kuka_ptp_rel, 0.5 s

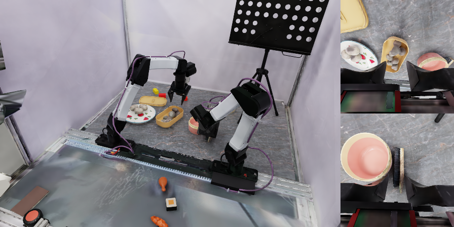R joints 57 80 25 -4 44 49, 220 -144 27, 78 -6 -62, -9 -100 -1, 51. L joints -35 123 110 -70 -13 -33, 353 78 111, 23 10 -97, -1 -99 -11, 61. Camera -778 -256 817, 79 26 -56, 32 -95 0

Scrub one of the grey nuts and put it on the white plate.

R: PTP_REL {A1 0.11, A2 -0.06, A3 0.03, A4 -0.27, A5 0.03, A6 0.09}
R: GRIP(49.9)
L: GRIP(61.0)
